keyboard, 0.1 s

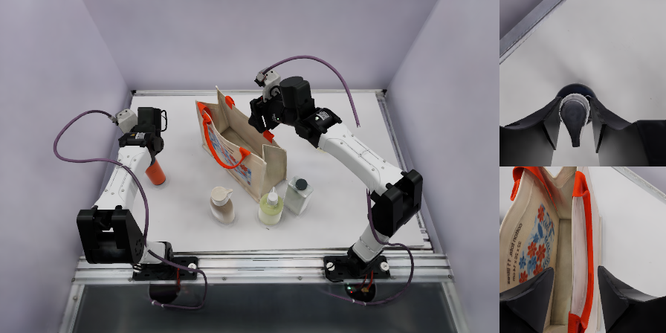R 23 673 562, -65 45 61, 70 5 71, 51. L -349 782 497, -57 68 45, 64 3 76, 33. Camera 961, 0 87 50, 100 0 0

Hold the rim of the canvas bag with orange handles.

R> r1 x1 L> f1 s1 x33
